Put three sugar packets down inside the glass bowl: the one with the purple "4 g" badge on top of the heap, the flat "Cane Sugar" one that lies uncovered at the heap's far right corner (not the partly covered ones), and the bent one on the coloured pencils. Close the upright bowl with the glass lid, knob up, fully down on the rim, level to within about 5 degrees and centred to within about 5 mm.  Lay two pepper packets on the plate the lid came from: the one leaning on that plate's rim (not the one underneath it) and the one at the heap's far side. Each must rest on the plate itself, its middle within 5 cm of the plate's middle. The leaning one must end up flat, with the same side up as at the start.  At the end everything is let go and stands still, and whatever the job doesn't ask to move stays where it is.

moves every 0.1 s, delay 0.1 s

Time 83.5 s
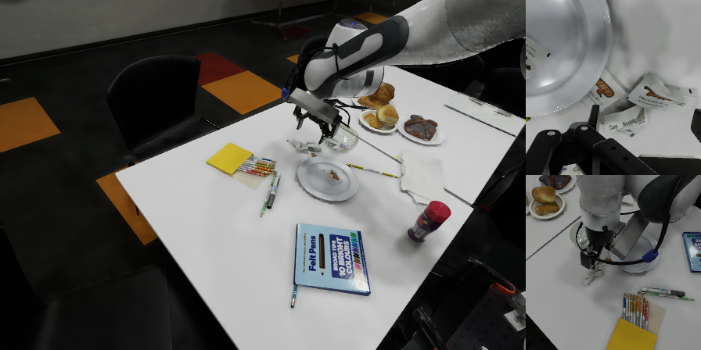C545 R547639432492599508425489565084e594519331

R487505514500509501500
R490505510500507500500
R491504509500505500500
R490504509499503500500
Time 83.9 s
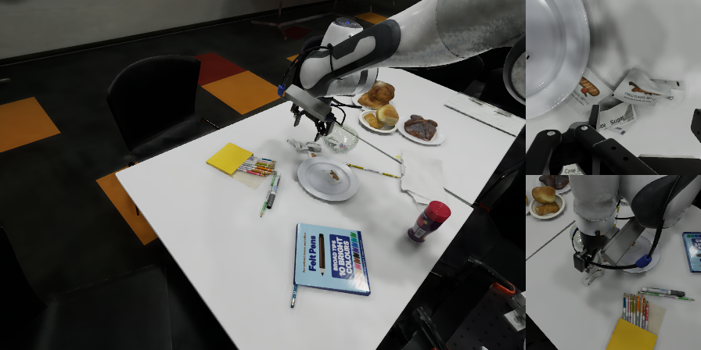C545 R545639435492599509429488569084e594522332

R490504510
R491504509
R493504507
R494504504
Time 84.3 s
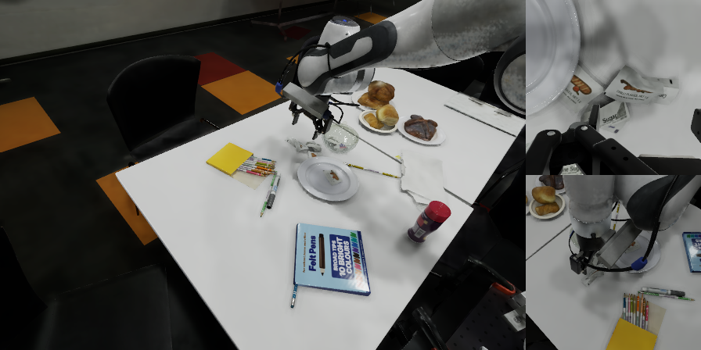C545 R544639437492599508429488569084e594525333

R494504502
R494504501
R495503501
R496503501
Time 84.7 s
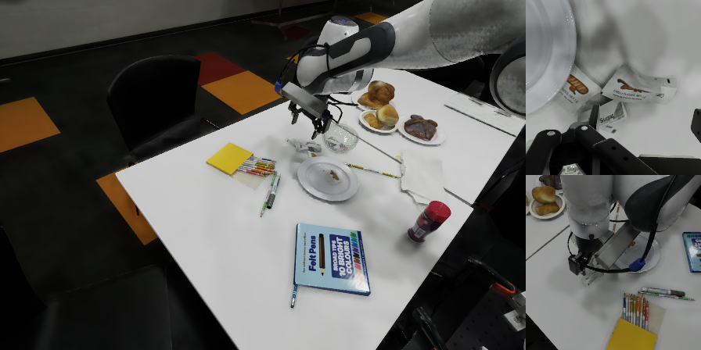C545 R543640438491599508429488570084e593526333

R497502501
R498501500
hold
hold
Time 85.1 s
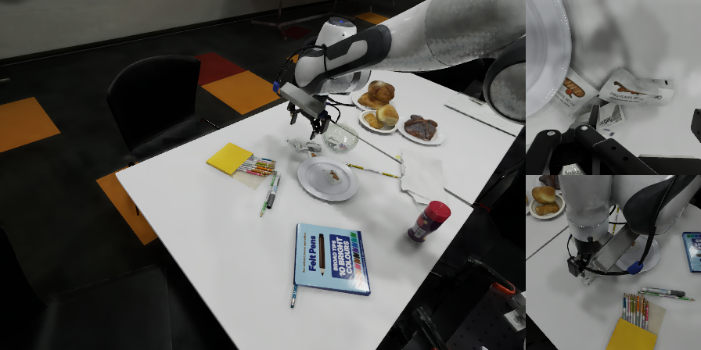C545 R542640438492599508430489571084e593527333

hold
hold
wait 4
R501509497499498499500
R502517496499497499500
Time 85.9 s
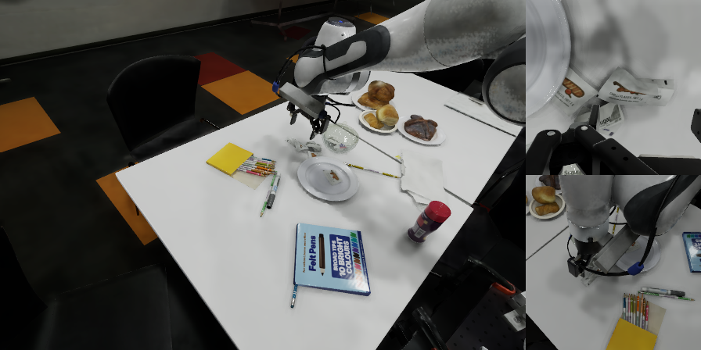C545 R542640438492599508430489571084e592528333

R502522496499496498500
R501524497499495498500
R500521499499494499500
R498517501500494499500
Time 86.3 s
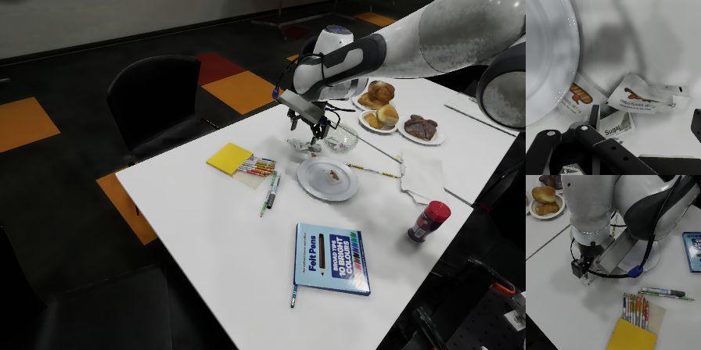C545 R544646436494600506429492570084e592530334

R497511502500495500500
R498509502500496500500
R499509502500496501500
R499510501500497501500
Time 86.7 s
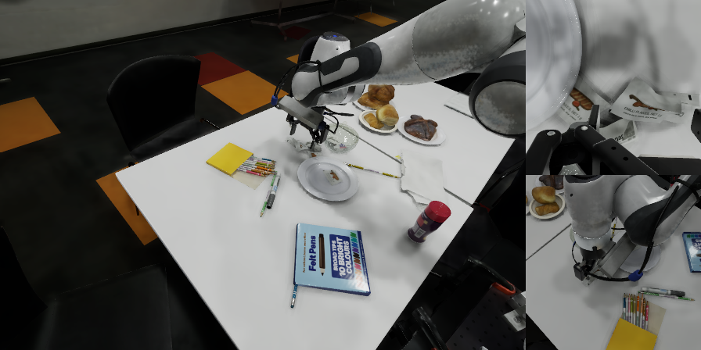C545 R544649436495600505427493568084e591533334

R499510501500497501500
R499508502500497501500
R498506503501497501500
R497503503501497502500
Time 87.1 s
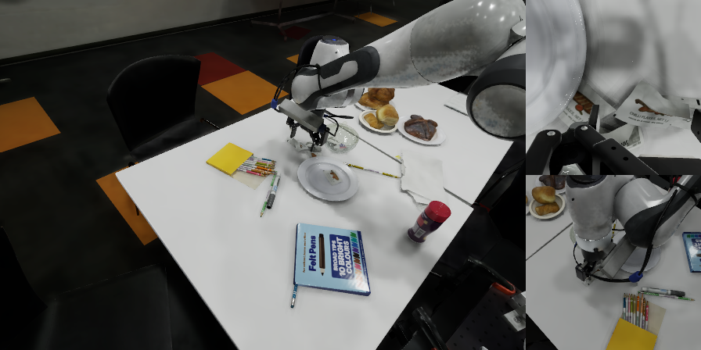C545 R544651435496600504427494568084e591533334

R497502504501497502500
R497502504501497502500
R497502504501498502500
R498502504
